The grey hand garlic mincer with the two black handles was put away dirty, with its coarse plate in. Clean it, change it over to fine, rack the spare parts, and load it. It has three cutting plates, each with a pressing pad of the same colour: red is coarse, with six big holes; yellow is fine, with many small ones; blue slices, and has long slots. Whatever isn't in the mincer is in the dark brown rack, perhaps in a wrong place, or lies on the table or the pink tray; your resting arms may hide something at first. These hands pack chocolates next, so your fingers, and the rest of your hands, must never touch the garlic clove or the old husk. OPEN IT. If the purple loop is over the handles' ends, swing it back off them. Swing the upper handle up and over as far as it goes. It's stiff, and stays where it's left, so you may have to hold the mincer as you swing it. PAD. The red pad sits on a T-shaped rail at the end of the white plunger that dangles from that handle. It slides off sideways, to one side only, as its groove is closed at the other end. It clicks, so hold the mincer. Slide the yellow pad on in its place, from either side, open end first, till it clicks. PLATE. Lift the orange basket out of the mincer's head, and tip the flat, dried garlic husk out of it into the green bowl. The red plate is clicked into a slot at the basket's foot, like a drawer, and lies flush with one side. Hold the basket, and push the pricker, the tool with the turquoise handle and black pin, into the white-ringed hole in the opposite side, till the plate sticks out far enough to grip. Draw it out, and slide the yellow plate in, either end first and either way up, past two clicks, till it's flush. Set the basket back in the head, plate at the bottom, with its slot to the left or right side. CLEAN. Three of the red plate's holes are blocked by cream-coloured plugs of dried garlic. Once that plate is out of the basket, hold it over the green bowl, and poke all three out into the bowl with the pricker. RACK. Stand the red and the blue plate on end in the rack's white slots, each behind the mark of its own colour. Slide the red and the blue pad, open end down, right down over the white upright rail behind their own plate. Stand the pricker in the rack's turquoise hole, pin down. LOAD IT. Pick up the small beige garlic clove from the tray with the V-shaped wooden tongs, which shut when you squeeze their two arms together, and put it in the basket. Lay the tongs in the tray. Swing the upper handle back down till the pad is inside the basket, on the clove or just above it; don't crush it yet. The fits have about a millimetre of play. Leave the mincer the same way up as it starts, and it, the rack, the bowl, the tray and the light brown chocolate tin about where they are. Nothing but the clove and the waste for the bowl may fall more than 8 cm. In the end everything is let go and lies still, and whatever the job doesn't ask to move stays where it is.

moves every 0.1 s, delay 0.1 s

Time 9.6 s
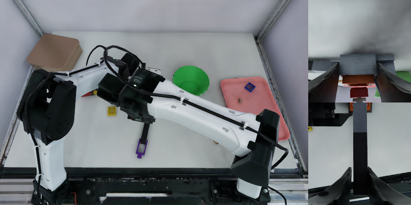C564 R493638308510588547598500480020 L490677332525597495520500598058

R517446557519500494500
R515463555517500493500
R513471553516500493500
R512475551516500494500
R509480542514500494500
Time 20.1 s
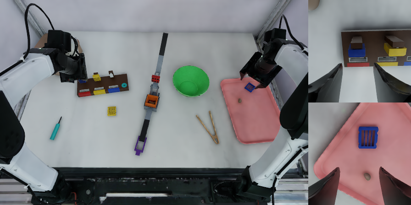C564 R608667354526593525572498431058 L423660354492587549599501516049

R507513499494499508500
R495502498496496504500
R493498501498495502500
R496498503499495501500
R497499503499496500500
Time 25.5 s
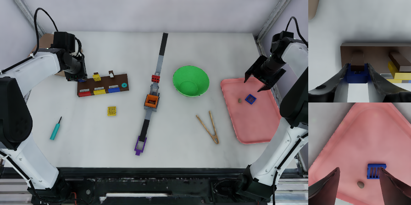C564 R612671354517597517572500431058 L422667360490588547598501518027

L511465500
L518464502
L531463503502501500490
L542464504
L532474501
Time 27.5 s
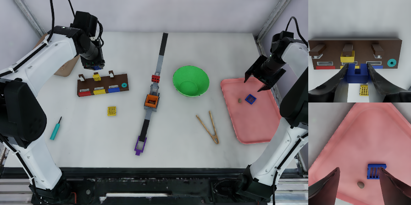C564 R612671354517597518572500431058 L444652364493587549598498518027

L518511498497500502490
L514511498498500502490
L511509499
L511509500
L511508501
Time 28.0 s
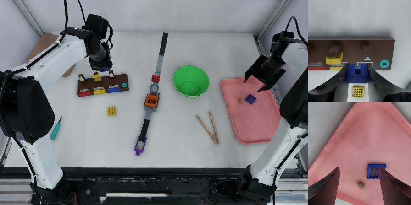C564 R612671354517597518572500431058 L450656364493588547598499518027

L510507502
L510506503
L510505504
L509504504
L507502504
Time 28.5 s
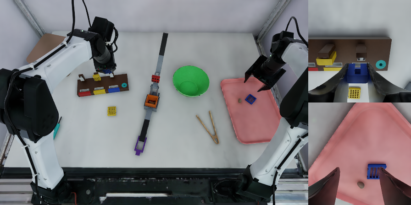C564 R612671354517597518572500431058 L453659364492589546598500518027

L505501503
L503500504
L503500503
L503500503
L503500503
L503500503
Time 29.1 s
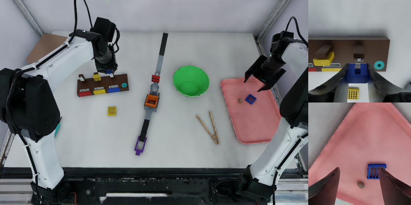C564 R612671354517597518572500431058 L454659364492588546598500518027

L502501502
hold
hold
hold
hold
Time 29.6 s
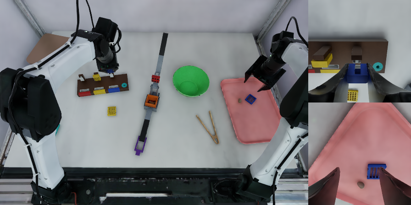C564 R612671354517597518572500431058 L454659365491588547598500518027

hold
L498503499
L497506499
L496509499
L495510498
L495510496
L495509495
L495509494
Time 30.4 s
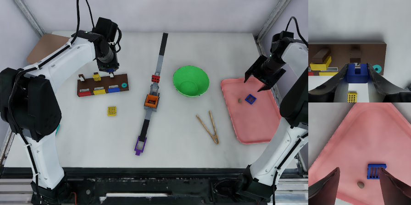C564 R612671354517597518572500431058 L455659366492587549598499518027

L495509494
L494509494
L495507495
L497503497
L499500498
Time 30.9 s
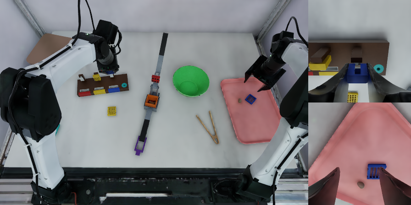C564 R612671354517597518572500431058 L454661365491588547598500518027

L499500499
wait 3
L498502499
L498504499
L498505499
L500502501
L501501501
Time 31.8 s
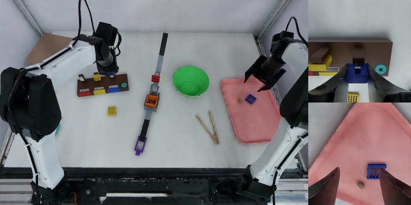C564 R612671354517597518572500431058 L454663364491588546598501518027

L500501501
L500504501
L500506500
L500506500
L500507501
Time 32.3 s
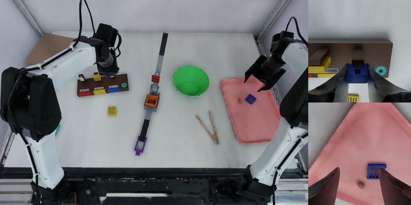C564 R612671354517597518572500431058 L454664364491588547598500518027

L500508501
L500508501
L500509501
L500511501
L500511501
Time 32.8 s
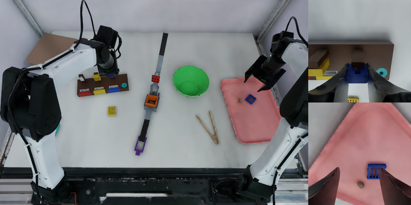C564 R612671354517597518572500431058 L454666364491588547598500518027

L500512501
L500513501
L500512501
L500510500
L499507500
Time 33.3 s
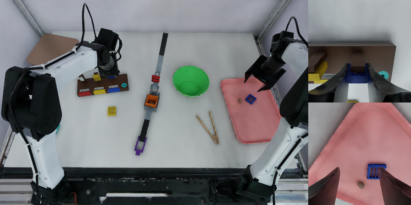C564 R612671354517597518572500431058 L454669364492588547598500518027

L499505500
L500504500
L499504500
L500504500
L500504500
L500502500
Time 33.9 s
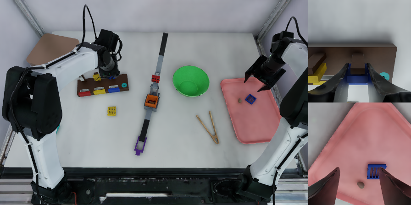C564 R612671354517597518572500431058 L454670364492588547598500518027

L499502500
L500502500
L500502500
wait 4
L500500500
hold
hold
hold
R501500487494501505500 L500500500500500500516
R501501473488502511500 L500500500500500500516
R500501463483502515500 L500500500500500500514
R500499459482502518500 L501494501
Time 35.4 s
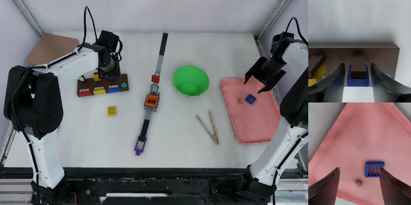C564 R612672351514598513571498430058 L454672364491588546598501517041

R497496468486500515500 L504478494
R492495479491498511500 L506466487
R490494489495497507500 L506456481
R490494495498497505500 L505446477504501499500
R492494497499497505500 L502444472508503499500
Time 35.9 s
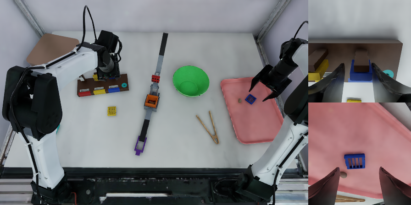C564 R615673342505600499569496427058 L453669362491589544598502517041

R492494498499498504500 L498450465510505499500
R494495499499498503500 L487454452515507500500
R496496500 L481450449520510500500
R497499500 L479443448526512499500
R498501500 L480436452530514498500
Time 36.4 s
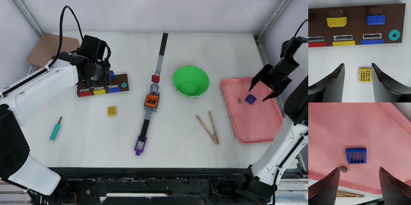C564 R614671342501600499570498429058 L448655343494584553599500511041

R499502500 L480437454531515498500
L480442452530516499500
L479447451528516499500
L479450448526516500500
L483456452523516500500
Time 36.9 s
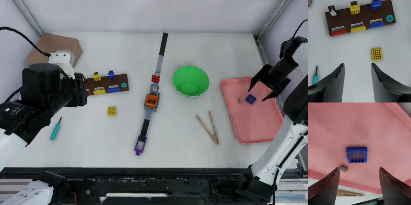C564 R613671342501600498570498429058 L437632322506559581600496495041

L486465453518515502500
L496485469509513502500
L504500482501511502500
L510511494497509501500
L509511497496506501500
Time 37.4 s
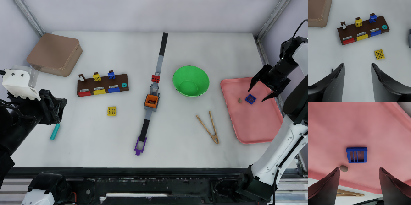C564 R613671342501600498570498429058 L431617309514539591599500485041

L506507498498504500500
L505504499499504500500
L504503499500503500500
L504502499
L502501500
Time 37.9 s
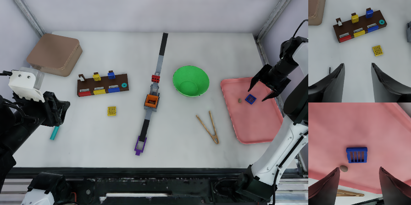C564 R613671342501600498570498429058 L432620308518542589598500481041

hold
L500497500
L500497500
L500497500
L500497501
L500498501
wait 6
R499506501501499500500
R498512503
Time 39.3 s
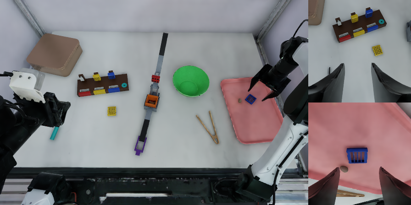C564 R613671342501600498570498429058 L432620308518541589598500481041

R497515503
R497516501
R497516499
R499515498
R499514497
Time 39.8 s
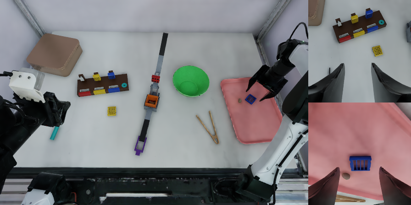C564 R613675344502600500571499430058 L432620308518541590598500481041

R499513498
R499513497
R499510497
R498507496
R498505496
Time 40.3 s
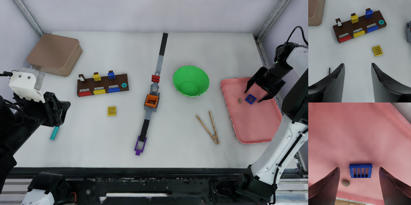C564 R613679344502600500571499430058 L432620308518541590598500481041

R498504496
R498504496
R498504496
R498503496
R499502497
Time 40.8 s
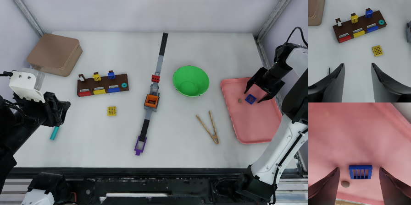C564 R613679343502600500571499430058 L432620308518541590598500481041

hold
hold
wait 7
R499501499500499500464
R499501499500499500464
R500501498500499500475
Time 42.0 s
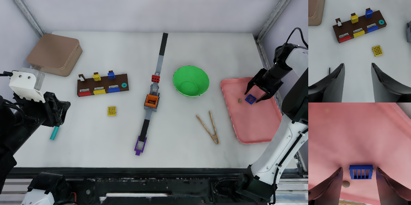C564 R612680343501600500571499430041 L432620308518541590598500481041

R500500500500499500488
R500500500500499500488
R500500500500499500488
R500500499
R500500500
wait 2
R499488498
R498477497
R491471495502496497490
R484466493505493495490
R470457490511488490490
R463448490517484485490
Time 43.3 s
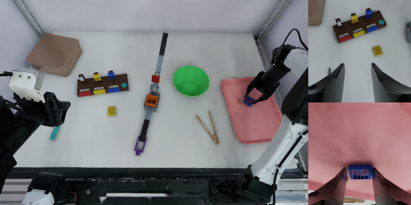C564 R608678339500600497573498432035 L432620308518541590598500481041

R454442491523480480490
R449439494528477478490
R444444497530476477490
R441449499531477478490
R440457505532480479490
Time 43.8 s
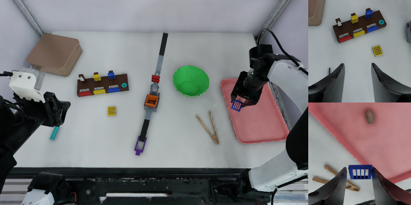C564 R580661327516596524592494461035 L432620308518541589598500481041

R439462509532483482490
R456469514527491487490
R473474518523498491490
R492478519518504495490
R503481517514506497490
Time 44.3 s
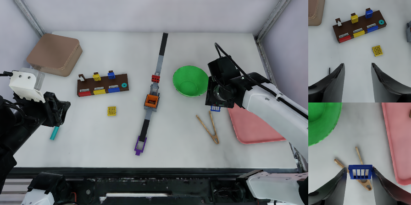C564 R561655326522585548597486481035 L432620308518541589598500481041

R504481515512505499490
R501481513511504500490
R494481512512502499490
R488480512513501499490
R464479512519495497490
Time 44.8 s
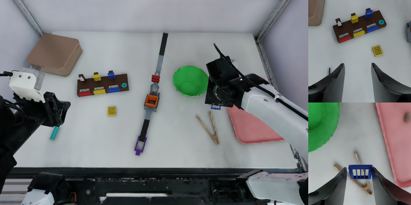C564 R560654327524582552597485479035 L432620308518541589598500481041

R445480511524491495490
R427481513528488495490
R421479517532489497490
R421480525533492499490
R421486527533494500490
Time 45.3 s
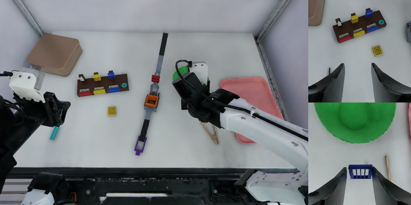C564 R535651327514566573598482497035 L432620308518541589598500481041

R420489530532495503490
R418487532532495505490
R419485536530495508490
R417481539529495511490
R417479543528495514490
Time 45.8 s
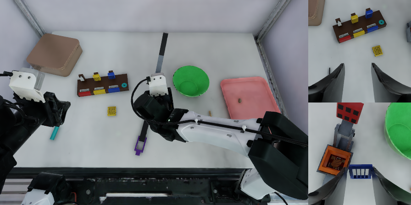C564 R505659332504544590598479506035 L432620308518541589598500481041

R418480543526495516490
R418485542524495516490
R412490541522493518490
R416490537521493517490
R422492533519492516490
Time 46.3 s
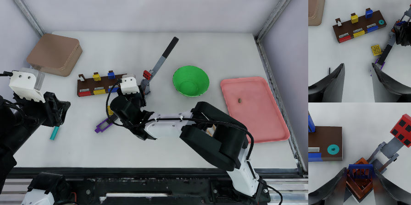C564 R478664346496521598599486507035 L432620308518541589598500481041

R433494525515491513490
R435498520512488513490
R449499510508487510490
R461498503504487507490
R470498498502487504490
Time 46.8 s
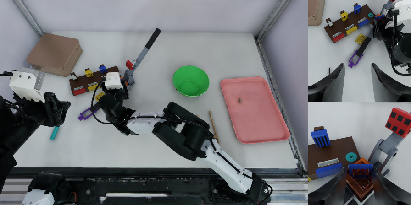C564 R463664356496504600600495504035 L432620308518541589598500481041

R471498497501487503490
R471497497501487504490
R471497497501487504490
R472497496501488504490
R473497496501488503490
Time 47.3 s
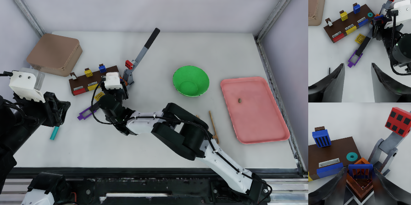C564 R462664356496503600600496504035 L432620308518541589598500481041

R473497496501488503490
R476497496501489503490
R483497497500491502490
R488498498500493502490
R490498499500494502490
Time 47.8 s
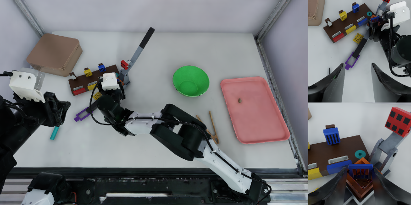C564 R458664356490503599599497510035 L432620308518541589598500481041

R491498499500495502490
R492498499500496502490
R494498499500497502490
R494498499500497502490
R495498499
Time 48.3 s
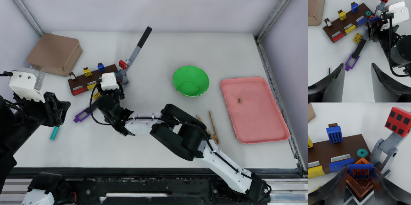C564 R457664355487503599599497513035 L432620308518541589598500481041

R496498499
R497498499
R497498499
R498498500
R498498499
R493487507500495502490
R488477515500491502490
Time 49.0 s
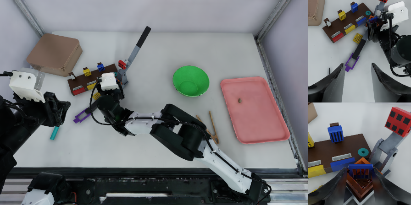C564 R456664355486503599599497514035 L432620308518541589598500481041

R487475517500490502490
R490474517501491503490
R496475513502496504490
R503476512502500504490
R506475515503502504490
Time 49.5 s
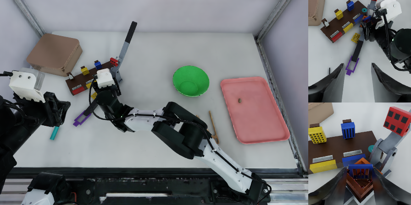C564 R449664357472506596596496529035 L432620308518541589598500481041

R507475517503503504490
R505475520503501504490
R504475523503500504490
R506475523504501505490
R508476521504503505490
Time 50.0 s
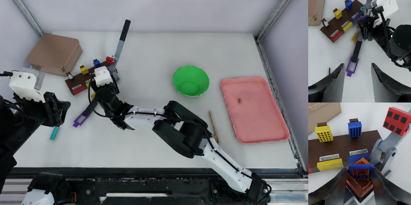C564 R446664358465508593593496536035 L432620308518541589598500481041

R509478520504504505490
R509480522504504505490
R508483524505503505490
R508486524505503505490
R509488523504503504490
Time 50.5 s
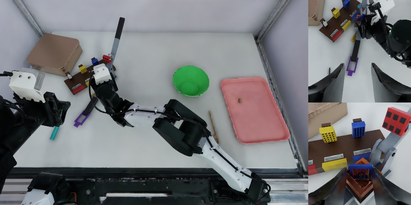C564 R444664360459507591591498541035 L432620308518541589598500481041

R510489522504503504490
R511491522504504503490
R512493522504504503490
R512495522504504503490
R514495520503505502490
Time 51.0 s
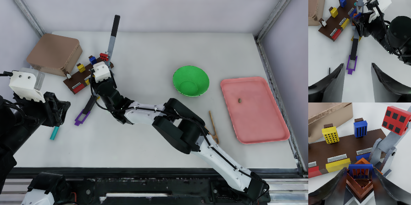C564 R441664362454505589589500546035 L432620308518541589598500481041

R515495518503506501490
R517495517502507500490
R517495516502508500490
R517495516502508500490
R517495516502508500490
R516495514502508500490
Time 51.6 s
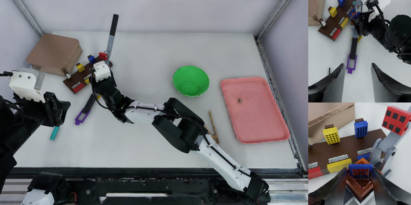C564 R440664363452504588588501548035 L432620308518541589598500481041

R514495512502507500490
R514495511502507500490
R513496511502507500490
R512496510502506500490
R512495510502506500490
R510496508501505500490
R508496505501504499490
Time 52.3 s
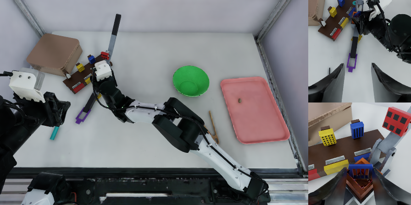C564 R443664365456503590590501544035 L432620308518541589598500481041

R503497501
R498498497
R496499495
R495499495
R495499495
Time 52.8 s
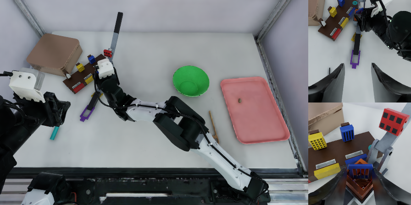C564 R445663367459502591591500541035 L432620308518541589598500481041

R495499495
R496499496
R498499498
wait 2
R499499499
hold
R493488507500492500490
R488478515500486500490
R486477515500485500490
R488479513500486501490
R491482509501489503490
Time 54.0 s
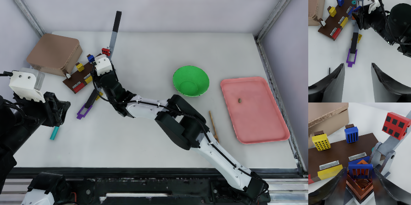C564 R442662369453505588588498548035 L432620308518541589598500481041

R492484504502492504490
R488485505502490504490
R486485509503487504490
R485485510503486505490
R485487509503486505490
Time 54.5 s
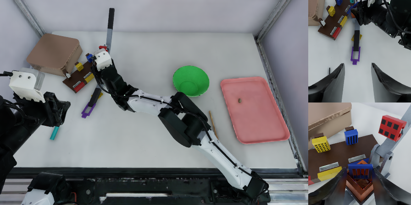C564 R441659373446507584584497554035 L432620308518541589598500481041

R487492504503489505490
R490498502502492503490
R491514504500490501490
R489522506499488500490
R490525507499488499490
